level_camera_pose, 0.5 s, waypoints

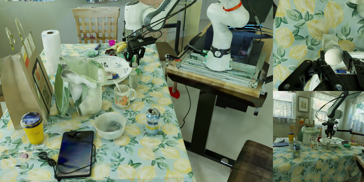R -9 672 1298, 3 100 0, -88 2 -47, 42. Camera 830, 0 55 84, 100 -1 0
R498668575503600500412502453042

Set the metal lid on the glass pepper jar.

R497676575501600500411501455002
